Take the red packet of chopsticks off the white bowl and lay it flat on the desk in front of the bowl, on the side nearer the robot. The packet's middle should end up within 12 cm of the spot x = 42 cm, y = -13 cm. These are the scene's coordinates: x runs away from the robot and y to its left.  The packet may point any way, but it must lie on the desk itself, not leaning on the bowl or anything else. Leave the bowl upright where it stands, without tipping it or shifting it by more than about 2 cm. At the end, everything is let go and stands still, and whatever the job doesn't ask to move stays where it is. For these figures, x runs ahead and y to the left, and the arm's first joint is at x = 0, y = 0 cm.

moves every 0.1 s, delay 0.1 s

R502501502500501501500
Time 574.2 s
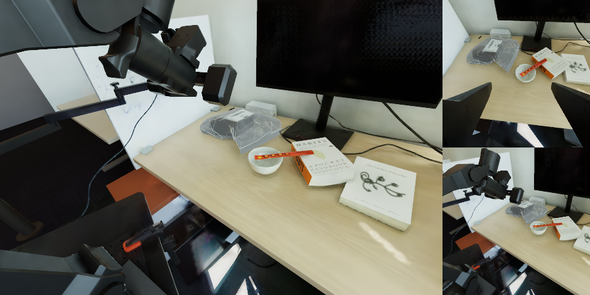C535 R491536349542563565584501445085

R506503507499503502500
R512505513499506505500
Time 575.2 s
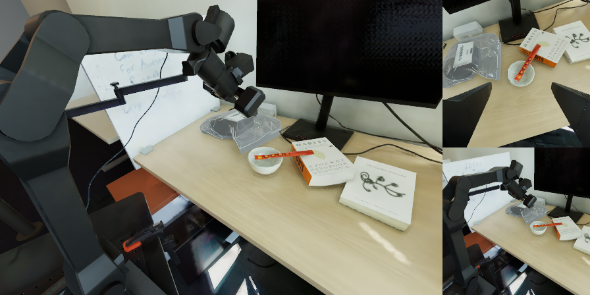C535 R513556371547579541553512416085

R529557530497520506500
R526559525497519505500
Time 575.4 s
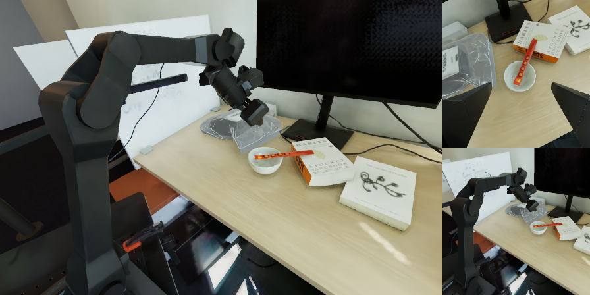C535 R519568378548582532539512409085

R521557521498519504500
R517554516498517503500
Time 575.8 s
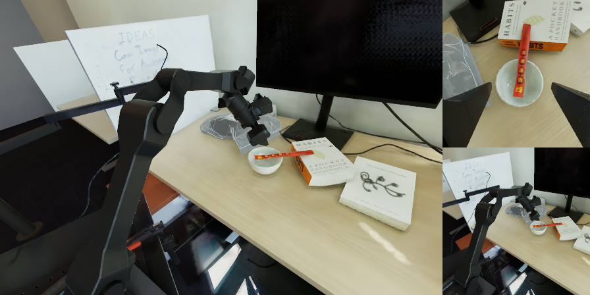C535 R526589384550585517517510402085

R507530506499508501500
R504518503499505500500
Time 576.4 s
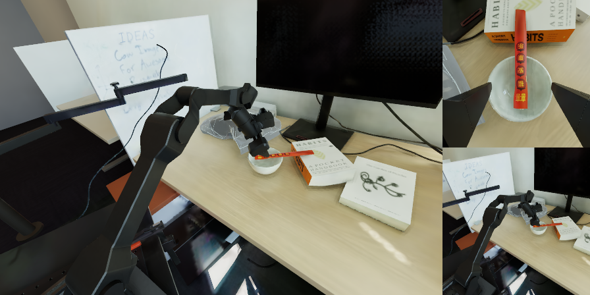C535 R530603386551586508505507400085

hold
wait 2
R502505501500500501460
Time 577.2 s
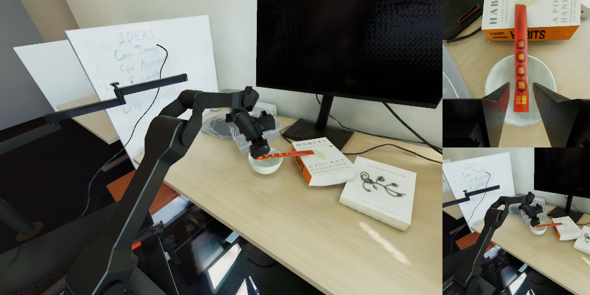C535 R530606387550586507504506400038

R503509501
R505510501
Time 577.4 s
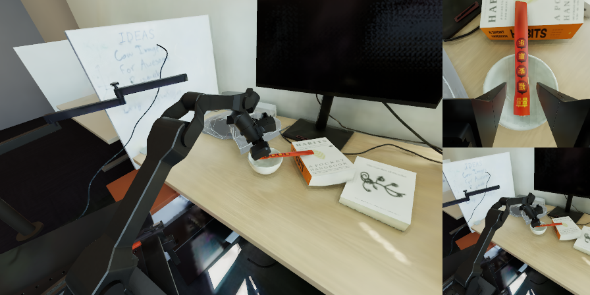C535 R531607387550586507504506400042

R507510501
R505509501
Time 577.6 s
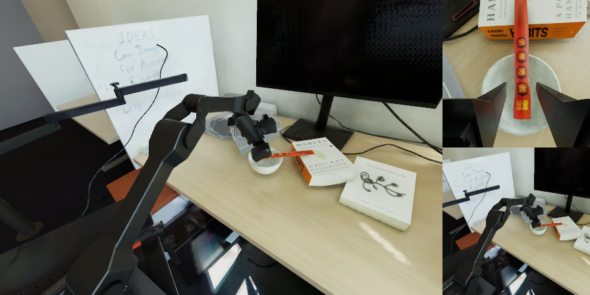C535 R532610387550586507504506400041

R505509501
R507511501
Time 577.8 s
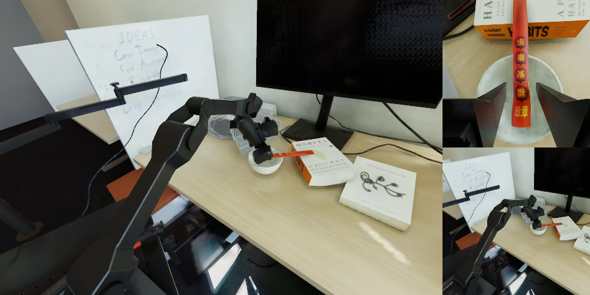C535 R533612387550586506504505400041

R505509501
R501505500500500501470
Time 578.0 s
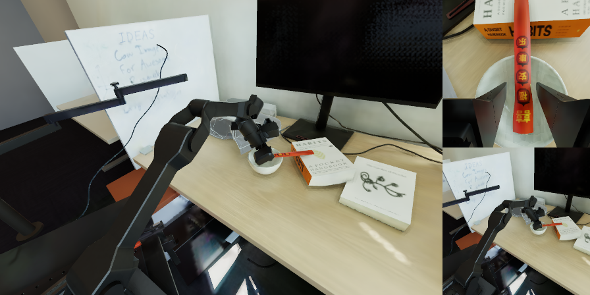C535 R534613387550586507504506400041

R500500501500500501470
R499500501500499500484
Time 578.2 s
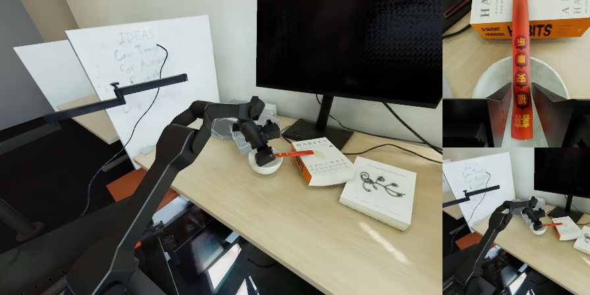C535 R535615387550587507504506400024

R500499500500500500492
R500500500500500500492
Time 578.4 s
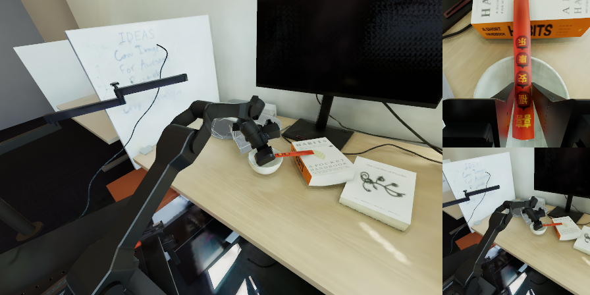C535 R535615387550587507504506400020

R500500501500500500492
R499494498
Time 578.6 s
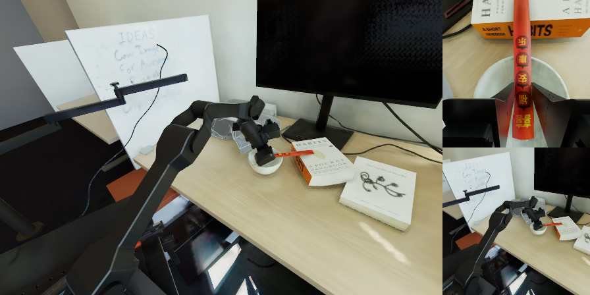C535 R535614387550587507504506400020

R498486496
R495480487
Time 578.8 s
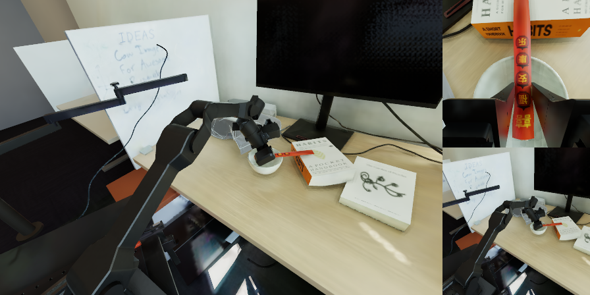C535 R535613387549587507504505400020

R491475481
R486476472
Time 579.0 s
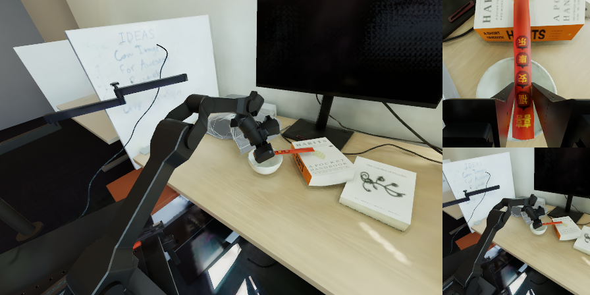C535 R533609384549587507504506400020

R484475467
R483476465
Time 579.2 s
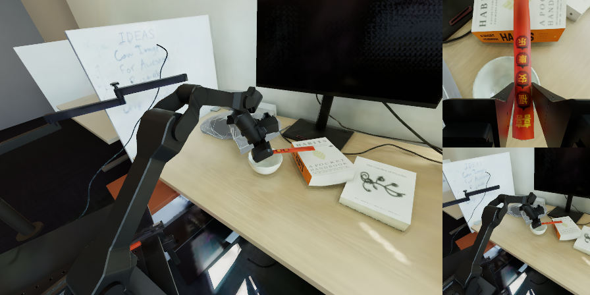C535 R530603378550587507504506400020

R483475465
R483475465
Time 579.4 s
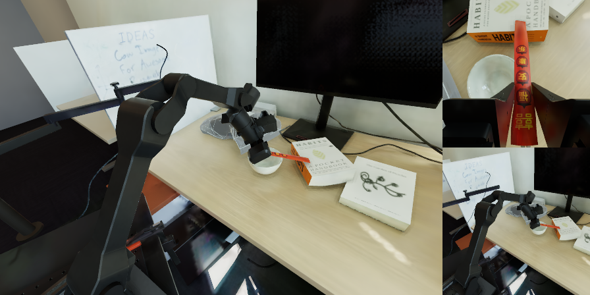C535 R527598371550587507504506400020

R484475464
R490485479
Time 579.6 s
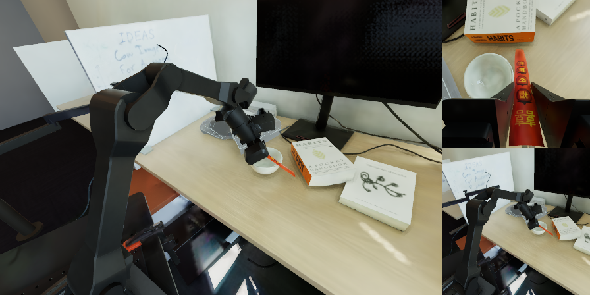C535 R524592364550587507504506400020

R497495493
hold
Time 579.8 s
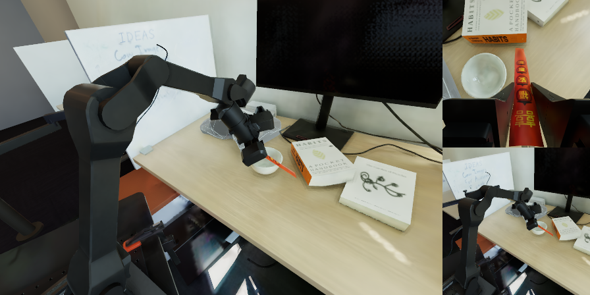C535 R522589361550586507504506400020

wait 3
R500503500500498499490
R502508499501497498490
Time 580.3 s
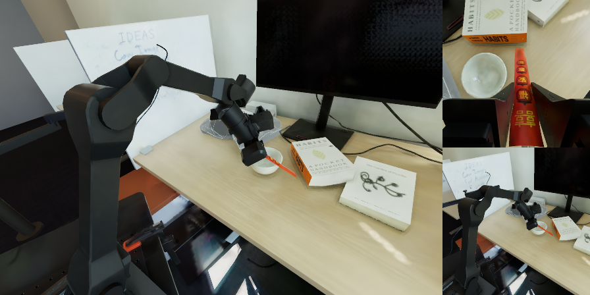C535 R522590361550586507504506400020

R502513498501495496490
R502514497501495495490
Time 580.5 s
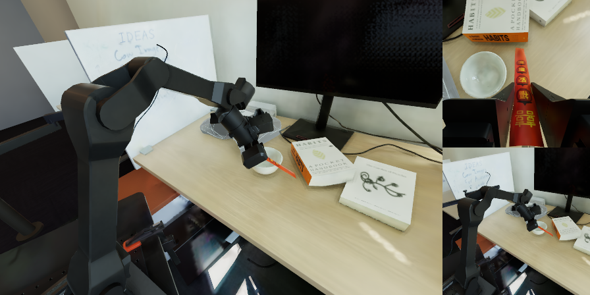C535 R523592361551585509507507400019

R502516495501494494490
R501517493501493493490
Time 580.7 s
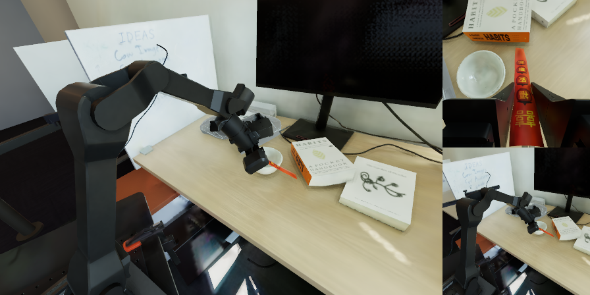C535 R523595360554584512511507401019

R500518490501492492490
R498518487500492491490
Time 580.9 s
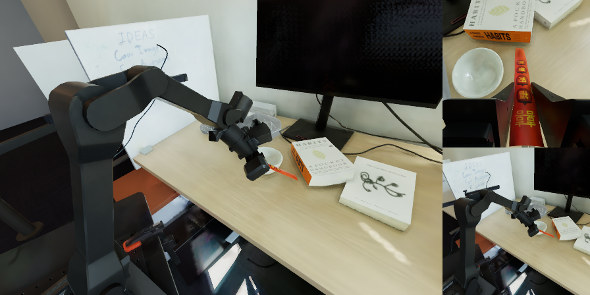C535 R523599358557581516517507402019

R497516485500493490490
R495514483500493490490
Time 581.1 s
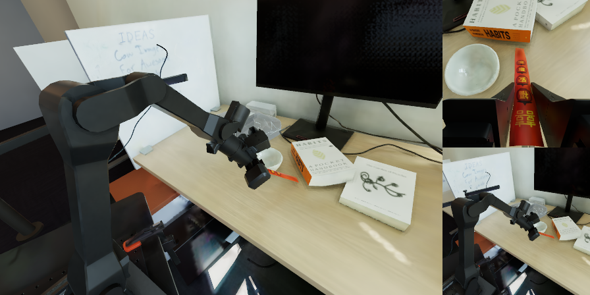C535 R522602355561577519523506403019

R494512481500493490490
R492510480500494491490
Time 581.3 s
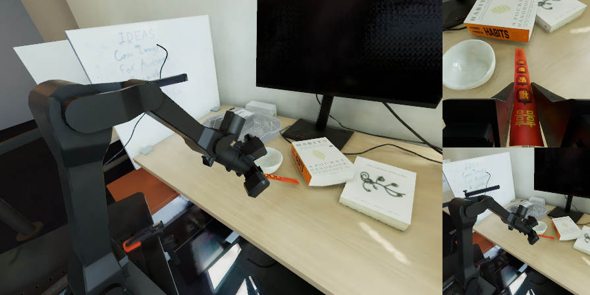C535 R522604353564574522527505404019

R492507480500494491490
R492505481500495492490
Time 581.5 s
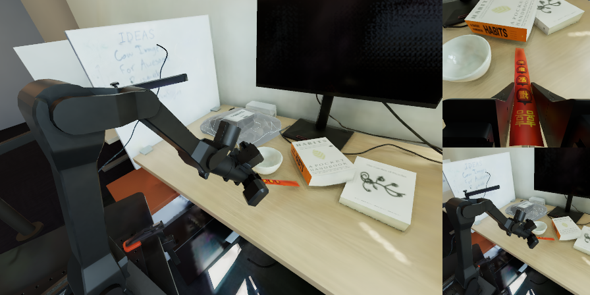C535 R520606349567570525532503405019

R492504482499496493490
R493502485499497494490
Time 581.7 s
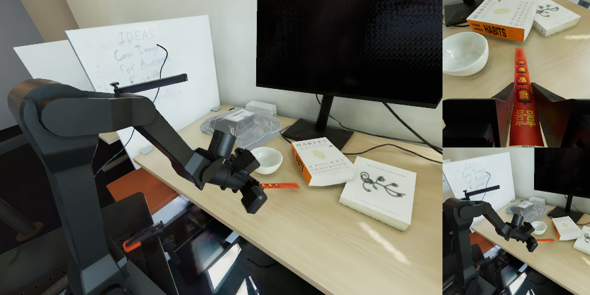C535 R518607344571565528536501407019

R494501489499498495490
R497500493
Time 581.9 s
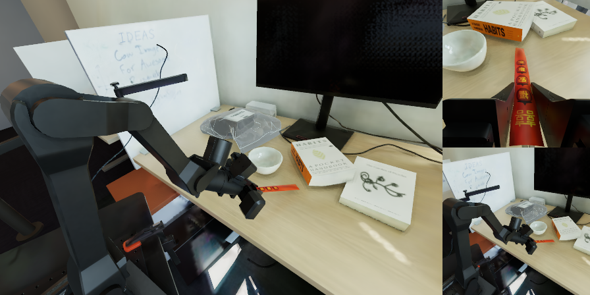C535 R517608342573562529538499408019

R499499497
hold
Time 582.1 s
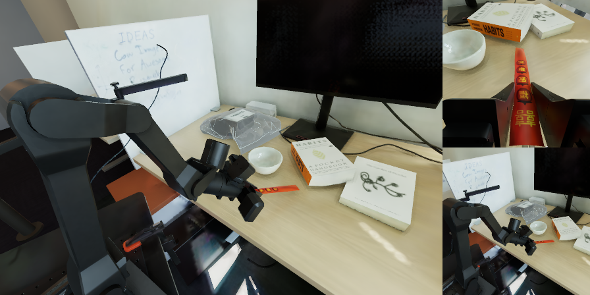C535 R516608341574561529539498408019

hold
hold
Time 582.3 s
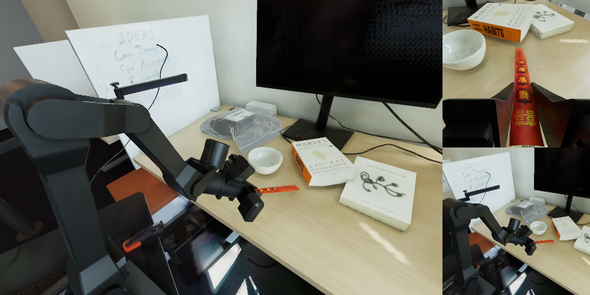C535 R516608340574561530539498408019

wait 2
R500506499501499499490
R500512499502498497490
R499514499502498497490
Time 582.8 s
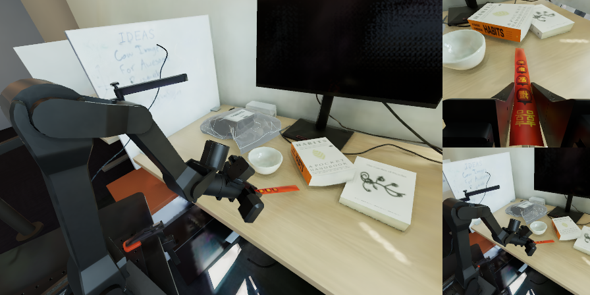C535 R516609340574560531539499408019

R499513499501499497490
R499513498501499498490
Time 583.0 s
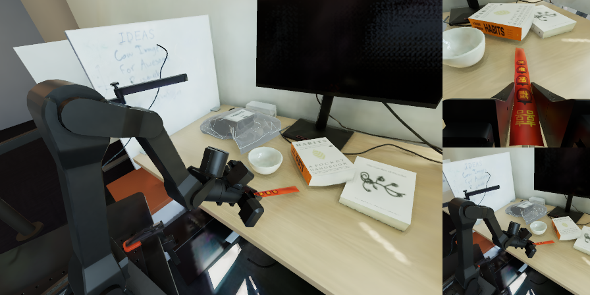C535 R516612340575558532540499408019

R499512498501499498490
R500510498500499498490
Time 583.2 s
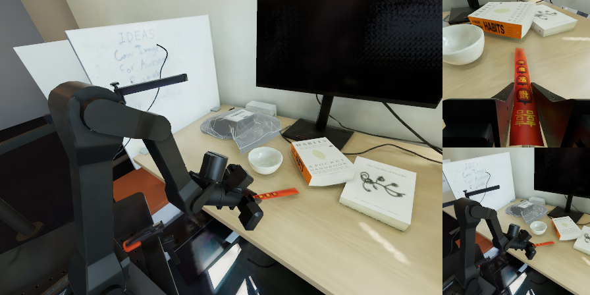C535 R516614340576557533541499409019

R499509499500499498490
R500507500
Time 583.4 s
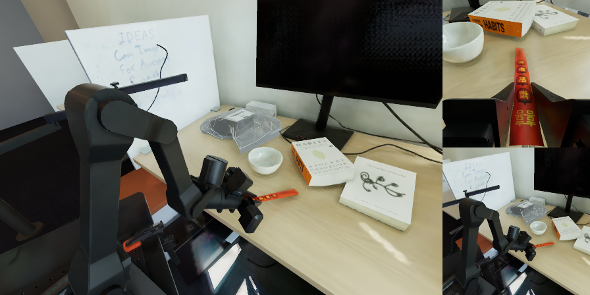C535 R516616339576556534541499409019

R500508499501499498490
R501507498
